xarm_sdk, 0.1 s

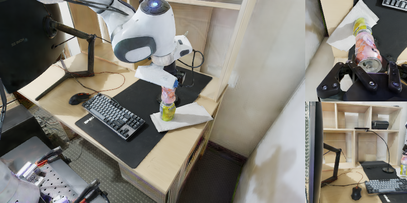R 607 -174 234, 43 8 -90, -9 99 5, 65. Camera 96 -457 623, 62 44 -65, 58 -81 0
arm.set_servo_cartesian([606.8, -173.9, 233.8, 177.1, 25.6, -176.0])
arm.set_gripper_position(629)

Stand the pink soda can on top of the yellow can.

arm.set_servo_cartesian([604.7, -173.0, 227.5, 177.1, 25.3, -176.1])
arm.set_gripper_position(619)
